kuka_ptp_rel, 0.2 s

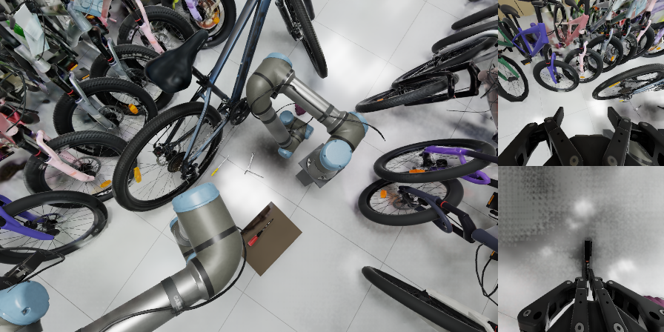R joints -75 -171 -136 28 81 -48, 277 -451 17, -9 -19 -98, 89 -45 0, 9. L joints -10 -70 -86 -107 64 78, 310 628 870, 47 0 -88, -1 -100 0, 88. Camera 31 91 1579, 15 -12 -98, -63 -78 0

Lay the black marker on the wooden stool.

R: PTP_REL {A1 0.17, A2 0.68, A3 -0.63, A4 -0.09, A5 0.03, A6 0.18}
R: GRIP(0.0)
